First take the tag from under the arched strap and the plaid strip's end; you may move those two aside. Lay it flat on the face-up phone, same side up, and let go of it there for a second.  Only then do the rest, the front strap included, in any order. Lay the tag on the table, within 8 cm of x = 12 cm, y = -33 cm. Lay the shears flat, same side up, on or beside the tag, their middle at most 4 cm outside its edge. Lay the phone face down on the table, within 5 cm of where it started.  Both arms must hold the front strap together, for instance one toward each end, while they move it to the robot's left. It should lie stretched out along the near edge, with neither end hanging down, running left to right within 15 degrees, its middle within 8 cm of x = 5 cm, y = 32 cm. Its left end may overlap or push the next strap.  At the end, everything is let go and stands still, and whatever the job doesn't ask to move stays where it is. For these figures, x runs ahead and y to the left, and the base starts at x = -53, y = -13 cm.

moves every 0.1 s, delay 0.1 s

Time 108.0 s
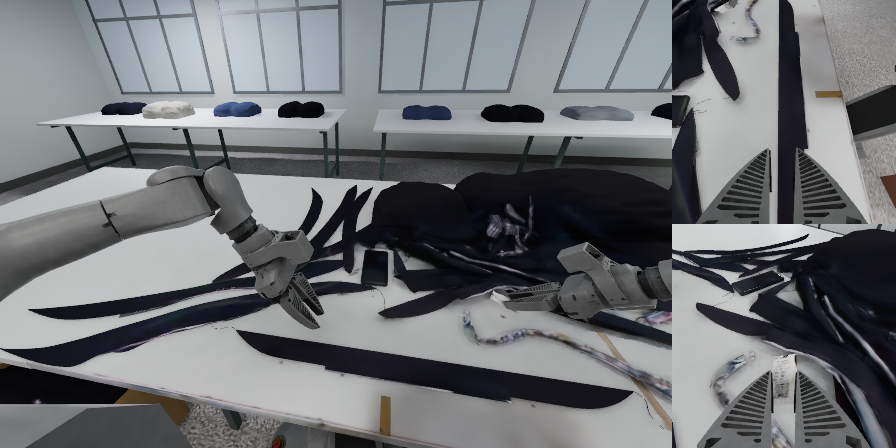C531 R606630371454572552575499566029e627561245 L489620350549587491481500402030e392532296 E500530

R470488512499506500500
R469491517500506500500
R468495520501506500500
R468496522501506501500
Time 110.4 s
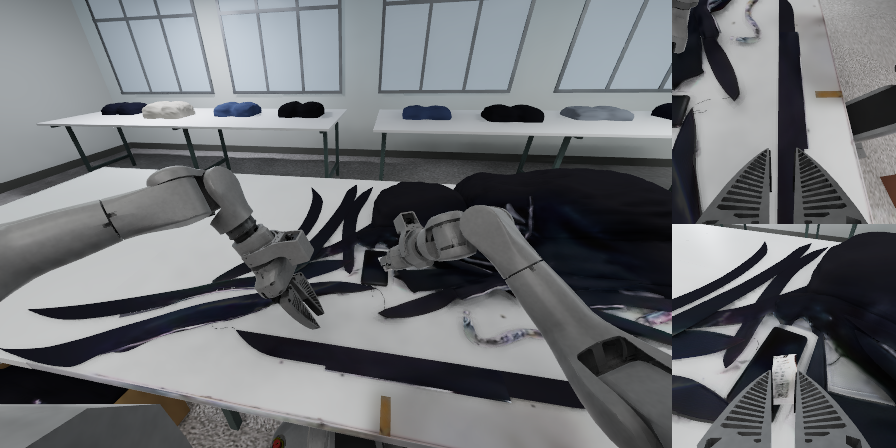C531 R537633414484573566597500523029e577587287 L489620350549587491481500402030e392532296 E500530

R491501510e503497505
R494502507e509496505
R499503509
R497504507
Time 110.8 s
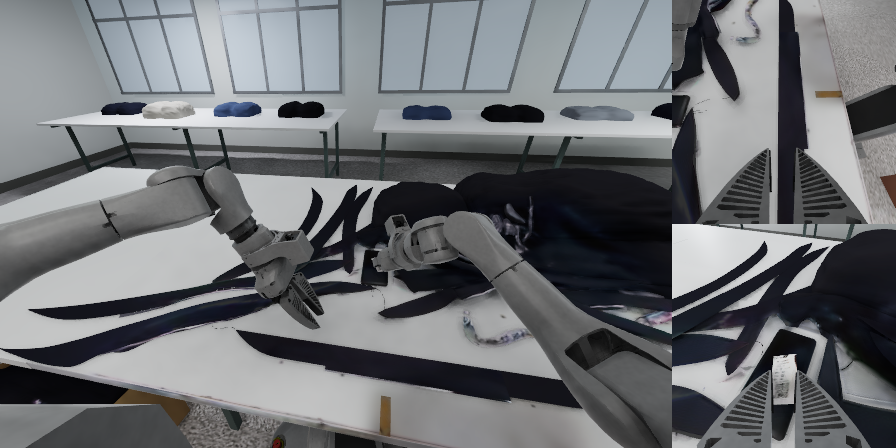C531 R533636416485573567598500522029e576586289 L489620350549587491481500402030e392532296 E500530

R496503506
R496502506
R495502506
R495502506e504497504
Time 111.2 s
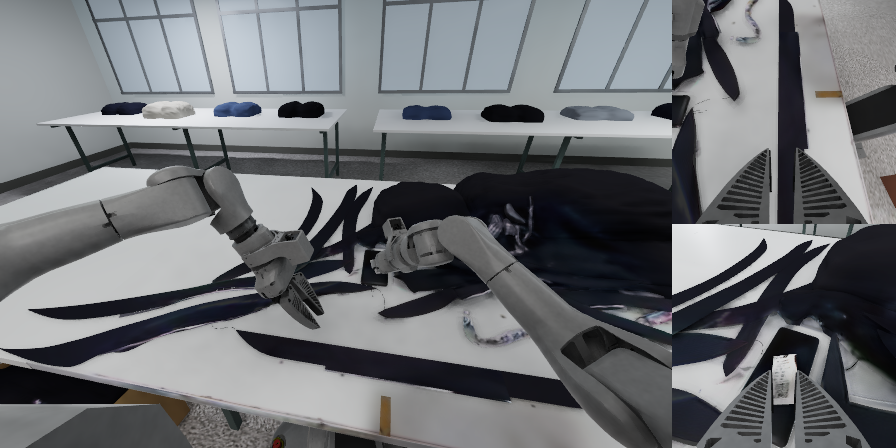C531 R531639418486573567598500521029e576586289 L489620350549587491481500402030e392532296 E500530

R496502506e504496504
R501498506
R500497504
R499497503
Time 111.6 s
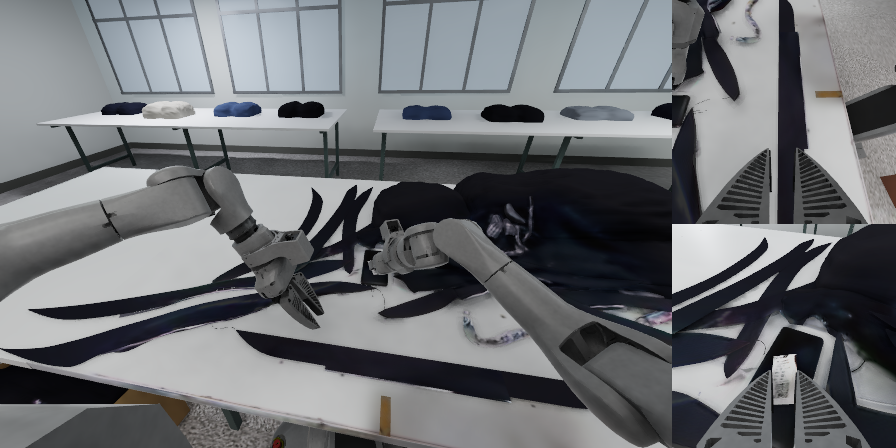C531 R530640418485573567598500522029e576585290 L489620350549587491481500402030e392532296 E500530

R500497503
R500497503
R499497503
R500498502
hold
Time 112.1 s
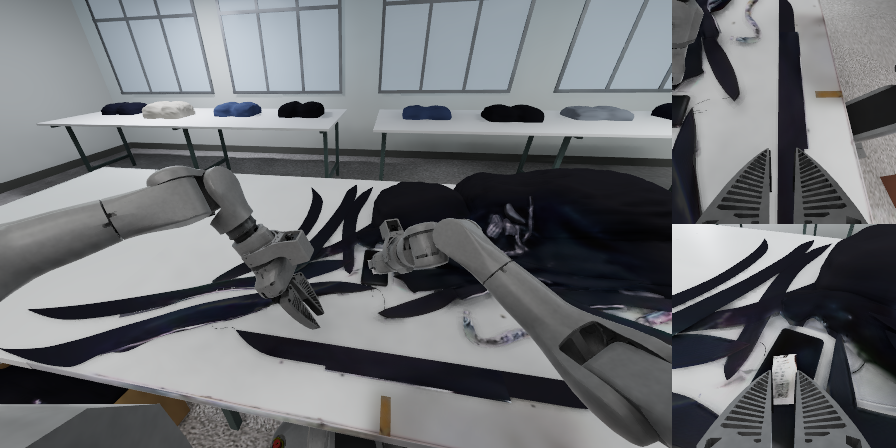C531 R530640419485572567598500521029e576585290 L489620350549587491481500402030e392532296 E500530

hold
hold
R500499500500500500516
R500499500500500500516
R500500500500500500511
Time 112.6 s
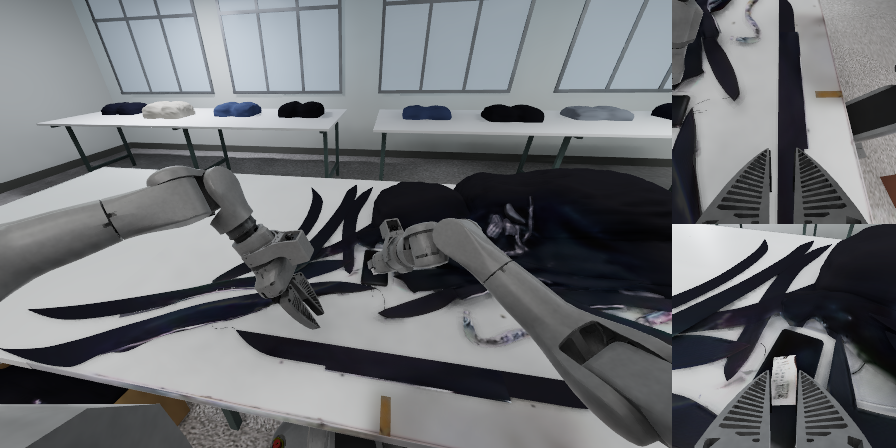C531 R530640419485572568598500521034e576585290 L489620350549587491481500402030e392532296 E500530

hold
hold
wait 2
R503487496
R505473492
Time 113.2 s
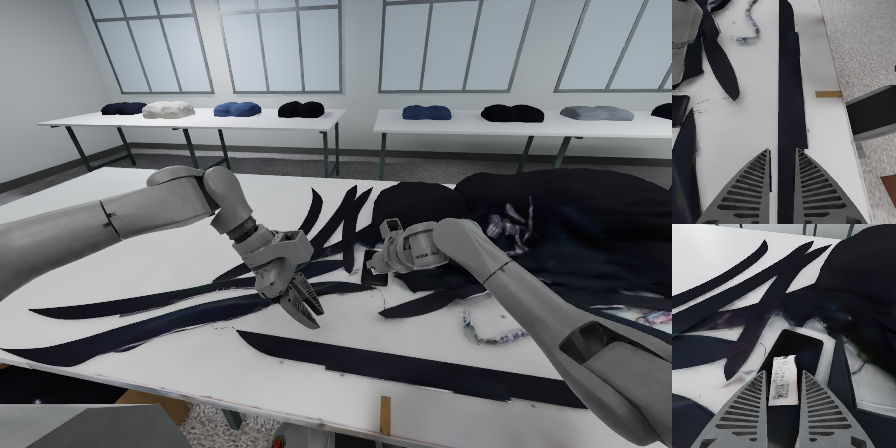C531 R530638419486572568598499521044e577585290 L489620350549587491481500402030e392532296 E500530

R507473483499496501500
R510481476499493501500 Le499488502
R517492471500490500500e547494485 Le499486503
R519501468500489500500e557489479 L499494505
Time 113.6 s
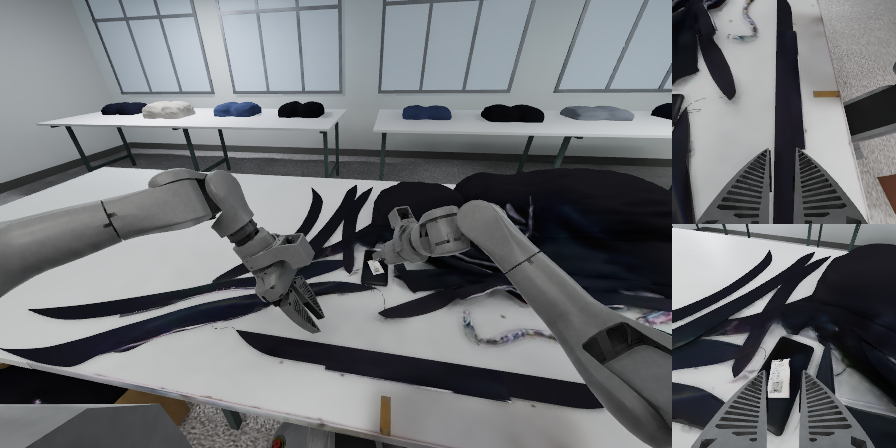C531 R533628413481571567596500527044e584584289 L489620350548587490481500402030e392530297 E500530

R526504469500489499500
R525504469500489500500 L501502497
R525504469500489500496 L500501498
R527505470500489499500 Le500487503
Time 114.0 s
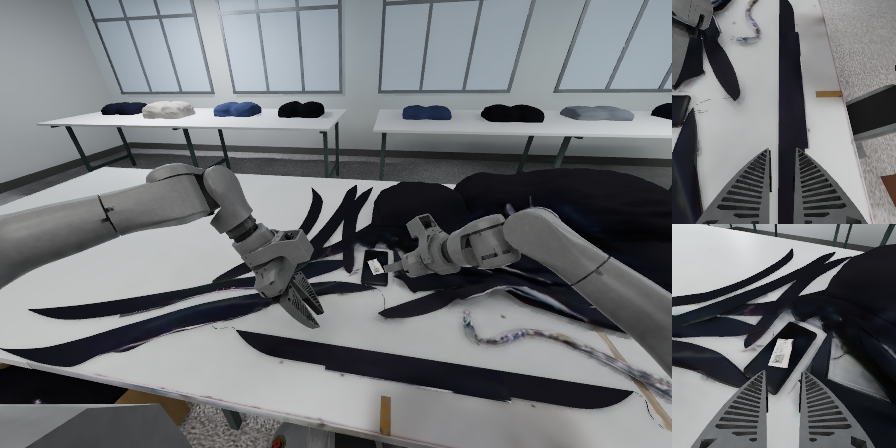C531 R540628401469571564590501543043e604578279 L489619350549587491481501402030e392529297 E500530

R526505469500489499500 Le500486503
R526505469500489500500 L500495506
R525506468500489500500
R525506468500489499500 L500502498
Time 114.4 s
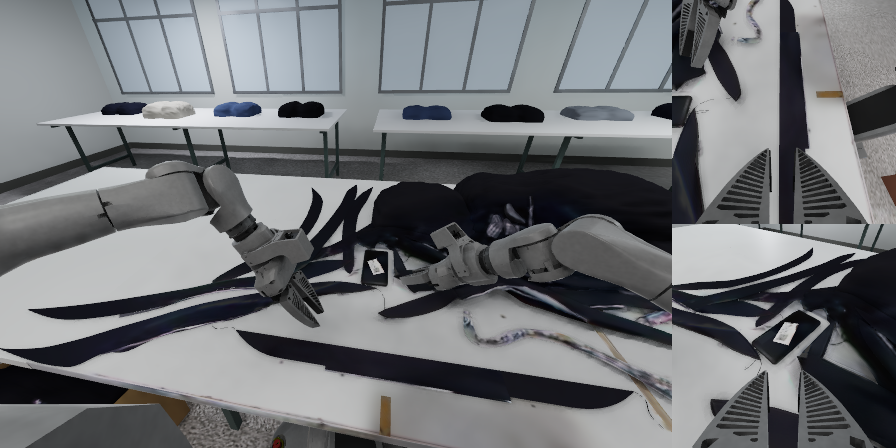C531 R548628391460570559583502555040e618570269 L489619351549587492481501402030e392526298 E500530

R524506467500489499500 L500502498
R523506467500489499500
R524509467499489499500e513480474 Le500490502
R524509466499488500500e507487475 Le500489502
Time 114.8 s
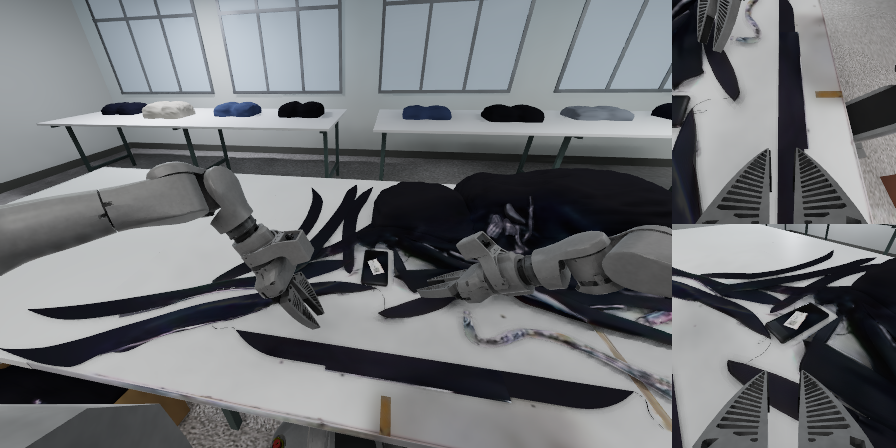C531 R558627379450569553572500569040e629556257 L489620349549587490481500402030e392525298 E500530

R521514461497489501495 L499496505
R521515461497489500495
R522512463498489500500e499503478 L499502499
R522511463499489500500e494516478
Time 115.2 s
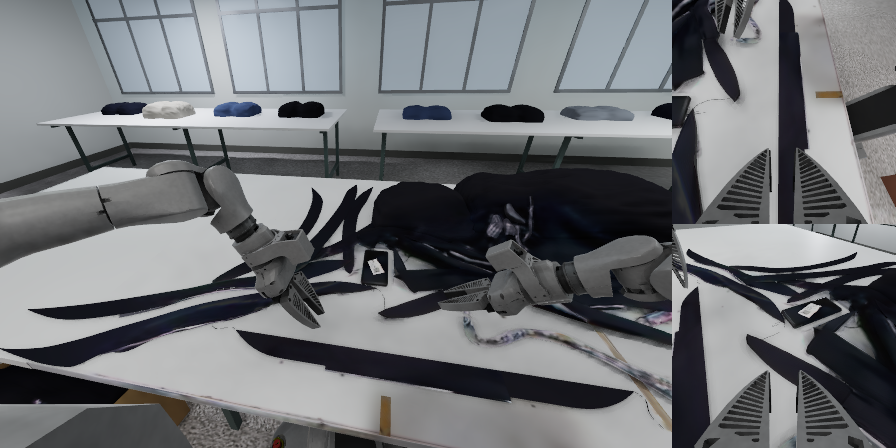C531 R566627368442568544560499580035e632551250 L489619350549587491481501402030e392523298 E500530

R519510463499490502500 L500508500
R519508465499489502500 L500515501
R520506467499489501500e494513490 L500519501e503501504
R521503470500489500500e494514492 L499521500e503501505
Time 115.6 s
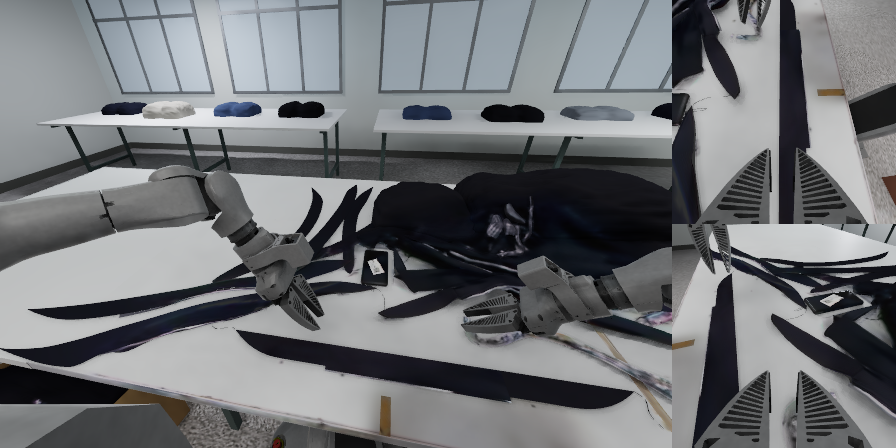C531 R573629356435568535548500588035e631554243 L489622351549587491481501402030e392524299 E500530

R519500472500490502495 L500515504
R521500473501489501495 L501517503
R514501483501493500500 L500513501
R511504486500495501500 L500512499
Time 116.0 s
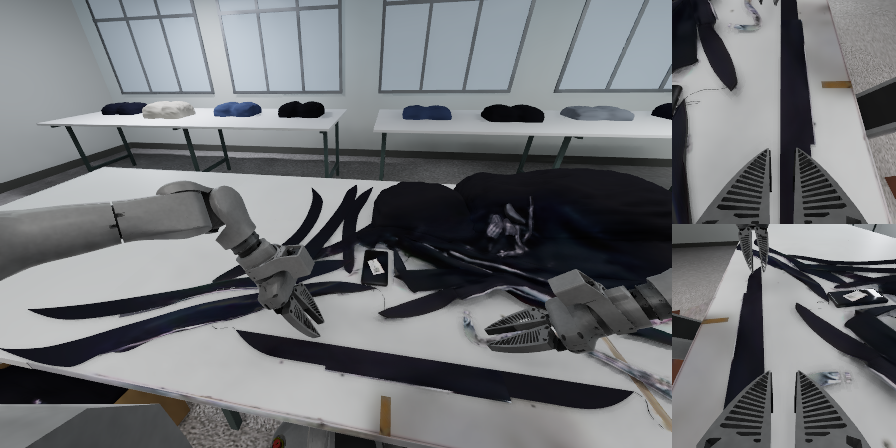C531 R582630343430568524532500595030e629558241 L489629352549587491481501402030e394525300 E500530

R510507483500494501500 L500513500
R511508484501494500500 L500514500
R506504492501496500500e503494503 L500508500
R503506494e503494503 L500507499
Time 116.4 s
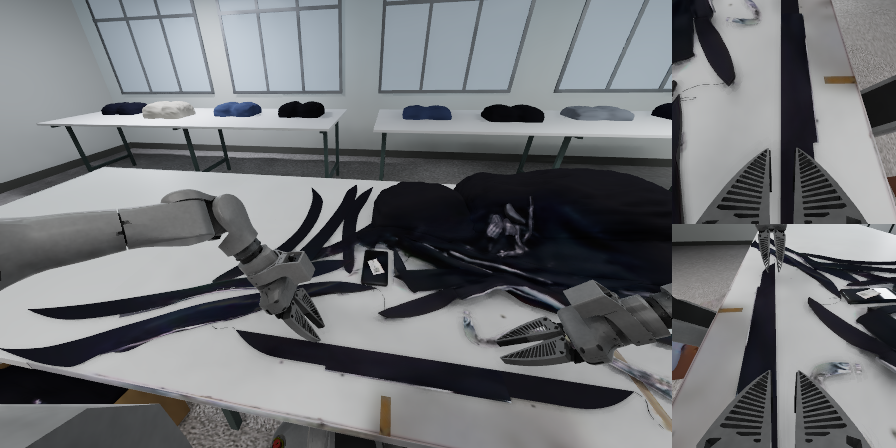C531 R586633337428567519525500597030e629558242 L489633352549587491481501402030e394527301 E500530

R503507496500498500500 L499508499
R502509493 L499508499
R502504498 L500507500
R501505497500498500500 L500506500
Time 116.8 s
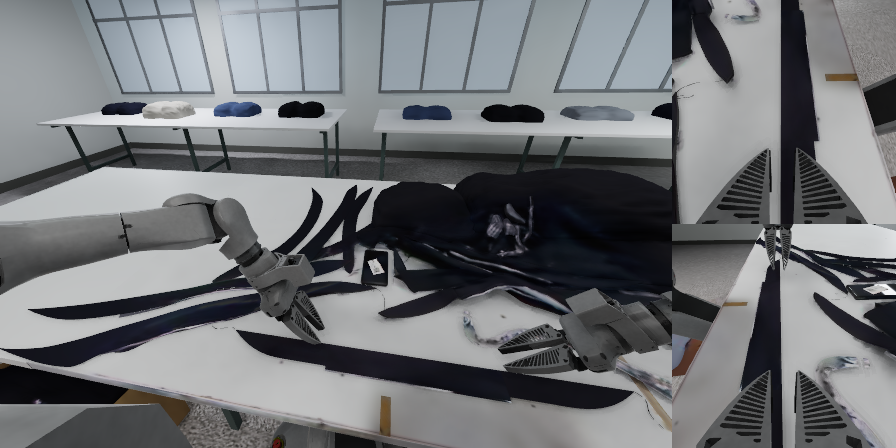C531 R587636335428567517523500597030e629558242 L489635352549587491481501402030e395528301 E500530

R501507496 L500506499
R502504498 L499506499
R501505497500499501500e502497503 L499506499
R501505496e502495503 L500505500
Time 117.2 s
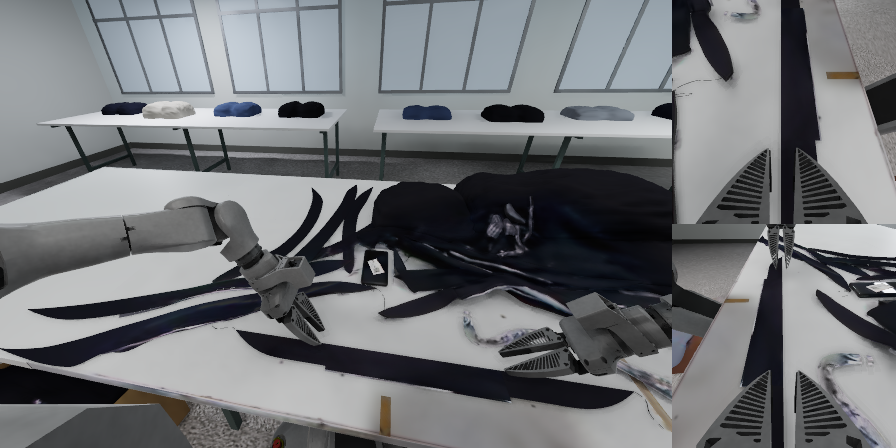C531 R588639334428567515521500598030e629559243 L489637352549587491481501402030e395529302 E500530

R502498503 L500503499
R500497502 L500502499e500495502
R499498501 L500502499e500495501
R499498501 L500498502
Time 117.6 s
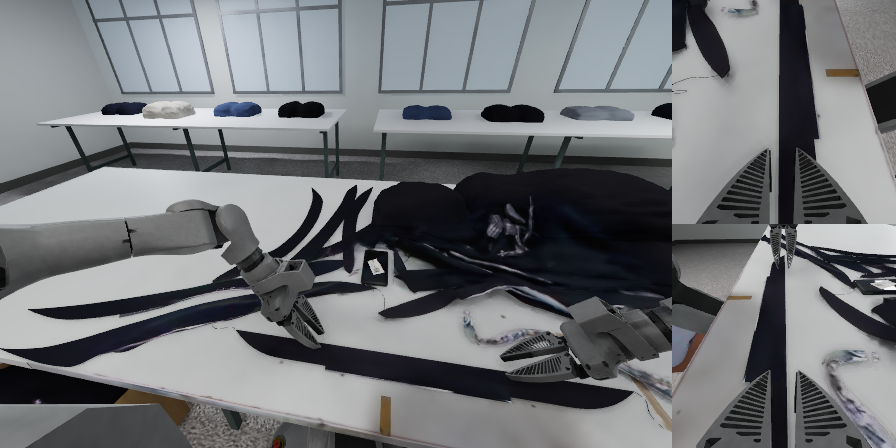C531 R588639333428567515520500598030e629558244 L489638352548587491481500402030e395529302 E500530

R499498500
hold
hold
hold
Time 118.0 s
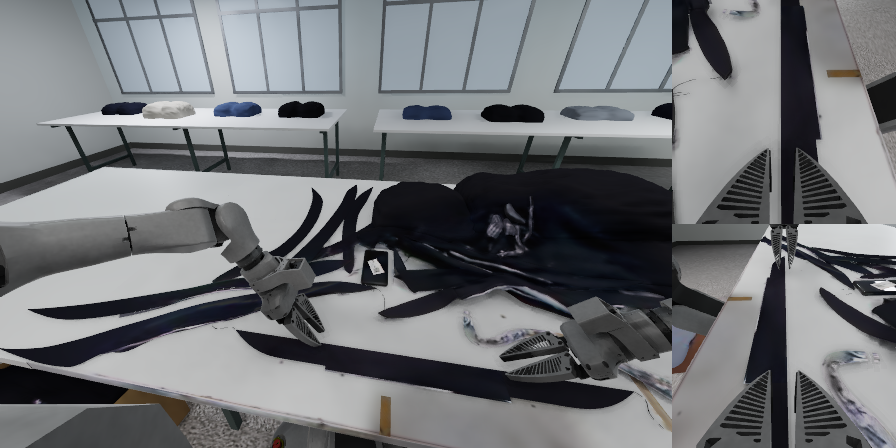C531 R588639333427567515520500598030e629557244 L489638352549587491481501402030e395528302 E500530

hold
hold
R500503501 L500503500
R500505502500499499500 L500506500
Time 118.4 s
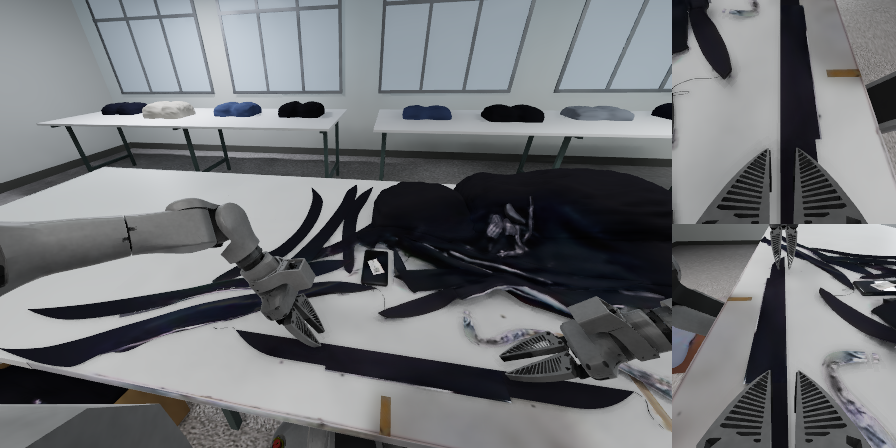C531 R588639333427567515520500598030e629558244 L489638352549587491481501402030e395528302 E500530

R500507502 L500507499501500499500
R501506502 L501507498
R500506499 L499507498
R500506498 L500506499
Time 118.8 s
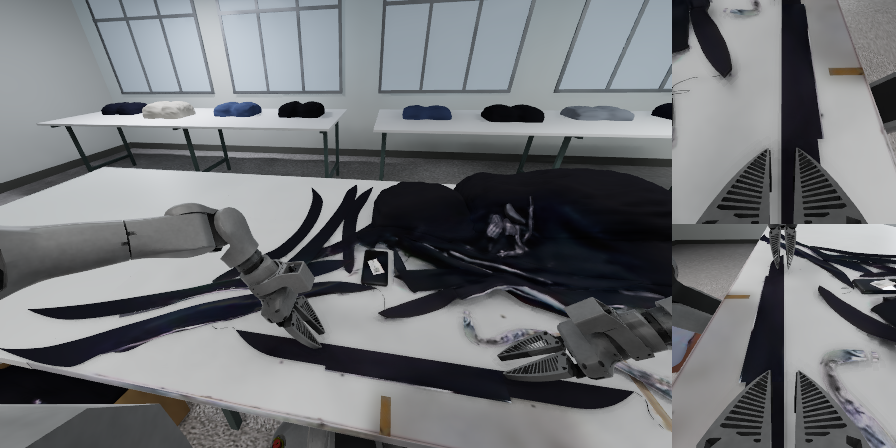C531 R588641334427567515520500598030e629559245 L489639352550586492481502402030e395529302 E500530

R500505498500499500495 L500504500
R501503499500499500495 L500503499
R501502498e502496501 L499502499
R500503497e502495500 L499502499
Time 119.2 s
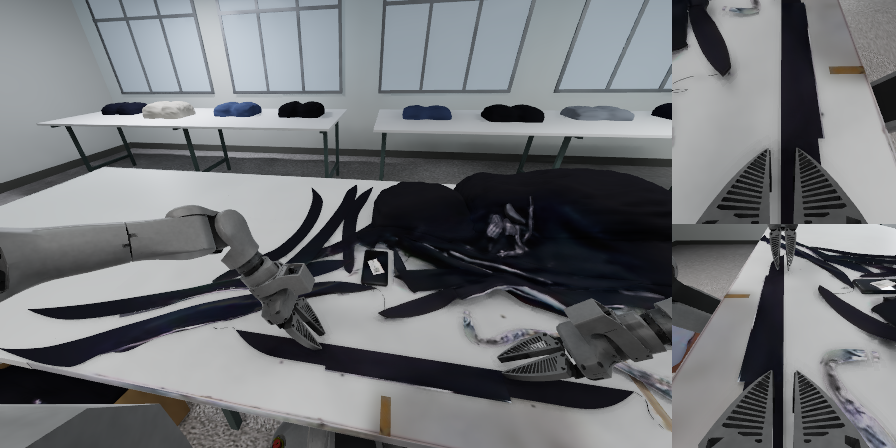C531 R588641334427567515520500598025e628560245 L489641352550586492481502402030e395529302 E500530

hold
hold
R500501499500500500474 L500501500500501501470
R500501499500500499474 L500500500500501500470
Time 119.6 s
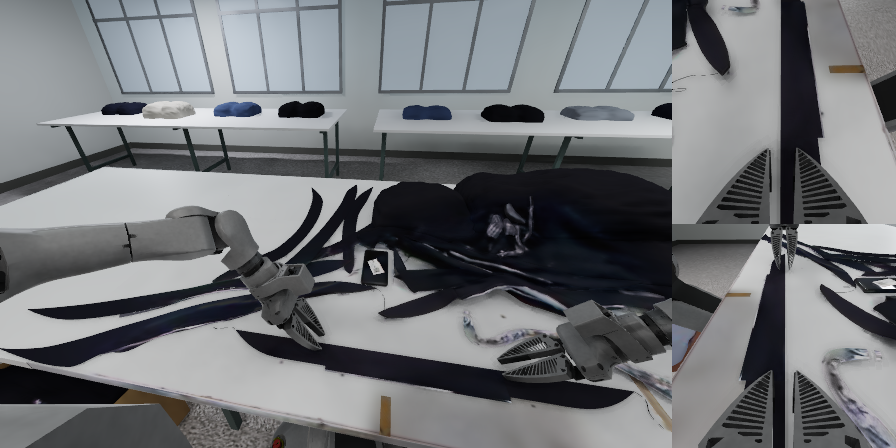C531 R588642334427567515519500598017e629559245 L489641352549587492481502402021e396529302 E500530

R500500499500500499492 L500500500499500500489
R500500500500500500492 L500500500499500500494
R501501500500500500492 L500500500500500500494
L500500500500500500494
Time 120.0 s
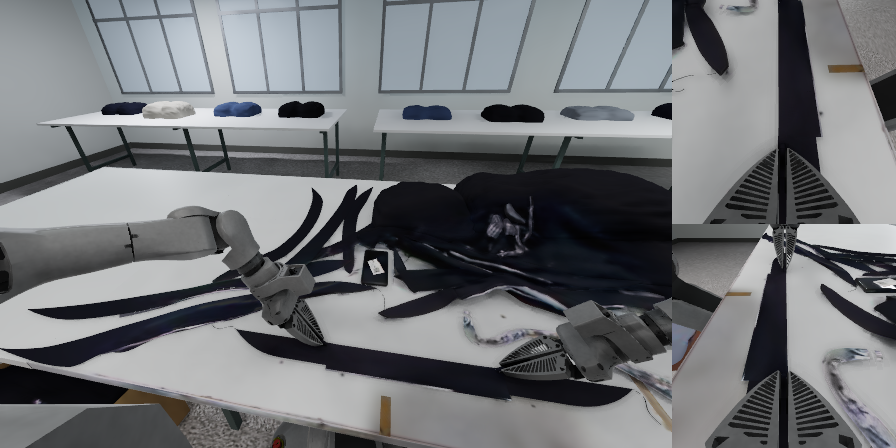C531 R588642334427567515519499598008e629558245 L489641352549587491480501402007e396530302 E500530

hold
hold
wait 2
R497492500 L498486500501500505494
R493485501 L497473499502500510494
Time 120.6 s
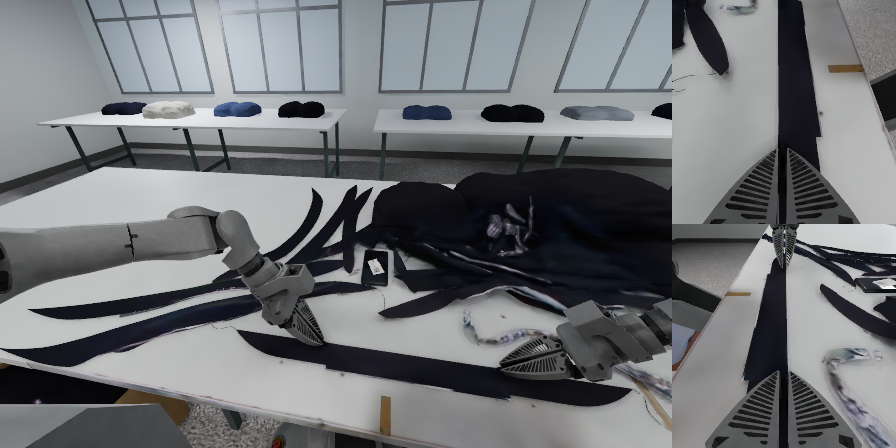C531 R588642334427567515519499598008e629558245 L489641352548587491480501402007e396529303 E500530

R484484500 L489469500503500511494
R477489496 L482473500503500510494
R472495494e500499491 L476482499502499507494
R471499493e497507491 L473489498501499504494
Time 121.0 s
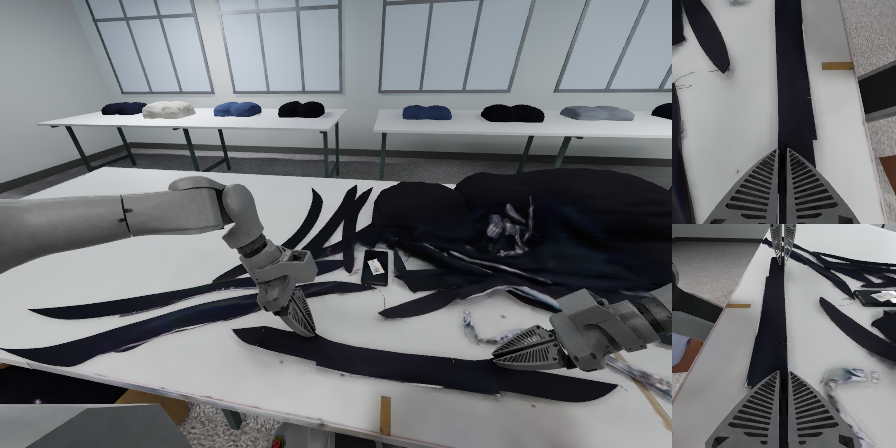C531 R583636335428567515519498598008e631553243 L485632351537593493481501402007e395523303 E500530

R469500496 L469495498
R468501496 L468498498
R469502496499499500492 L467500497
R469502497e495512498 L467500496
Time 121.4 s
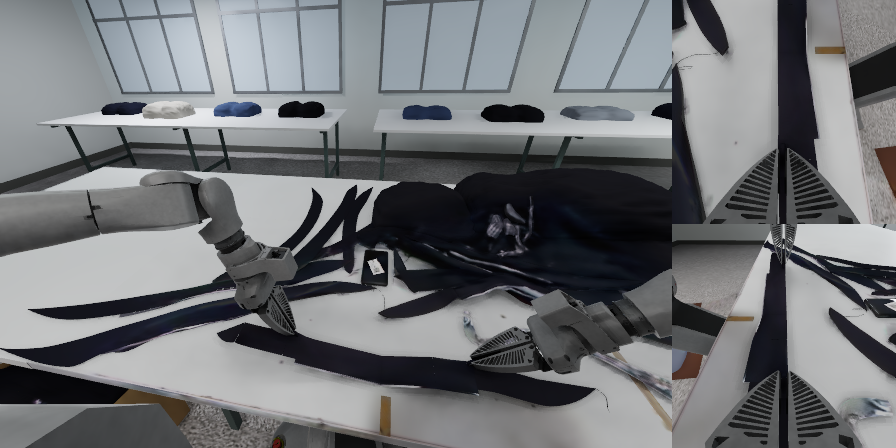C531 R569635333427567514519499598008e630554240 L472629350534594494481501402007e390519296 E500530

R469500499e493516497 L466500497
R467497501 L467501497
R468499501 L467501496
R469500500 L467501495500499500494
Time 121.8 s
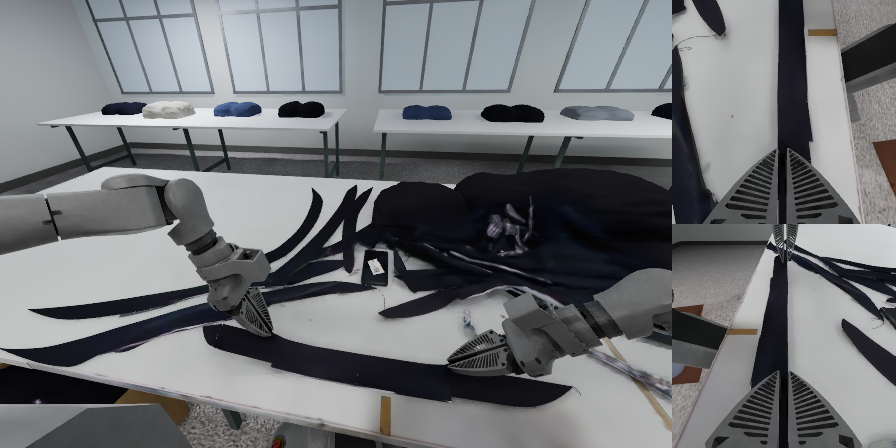C531 R556635332427567513518500598008e629558240 L459628349534594495482501402007e386517289 E500530

R469499501501499500492e493515502 L467501496
R468498500e491519503 L466501496
R467496503 L466501496
R468497503 L467501496
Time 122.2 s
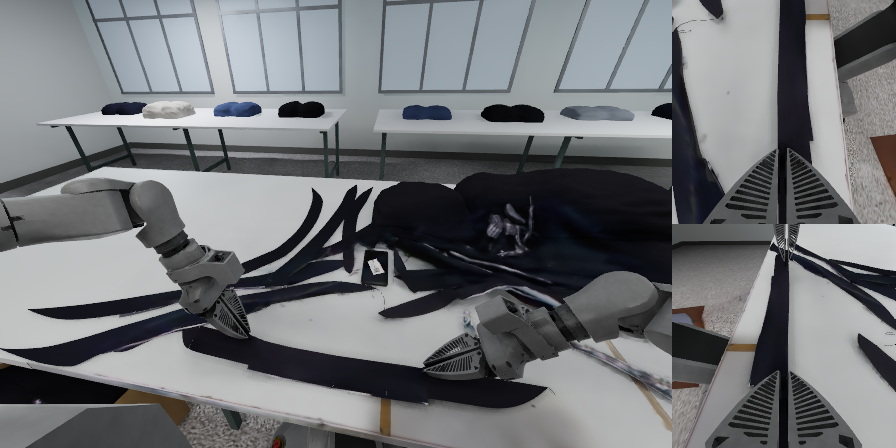C531 R543636331427567512517500599008e627562240 L446628348534594495482501402007e383515282 E500530

R469498503 L467502495
R469498503501499499492e490516508 L467502495500499500494
R471499503e489518509 L468506496500499498494
R471499504 L470509496499499497494
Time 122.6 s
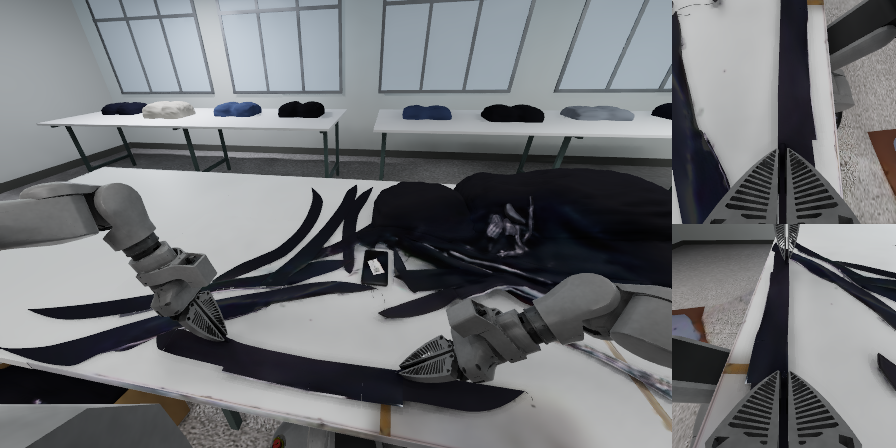C531 R532637330427568512516501599008e625565242 L435629347534594495483501401007e381514277 E500530

R477503504 L475513496499500495494
R483504505 L481514497499500494494
R488504505 L486514497499500495494
R492502504 L492510498499500496494
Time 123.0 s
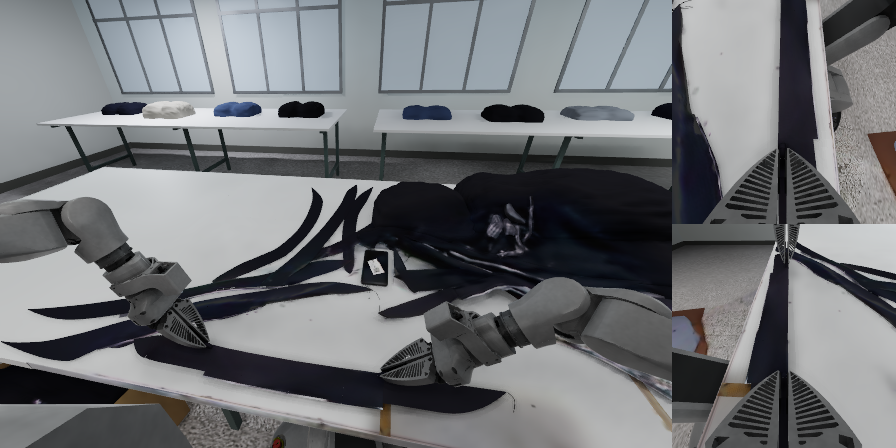C531 R522638330427567511516500599008e621571245 L423633346540591494484501401007e381516277 E500530

R496503504 L496509499499500496494
R498504503 L498510499500500496494e503502511
R500505503 L500510499500501497494e503501511
R500504503 L501498511502501497494
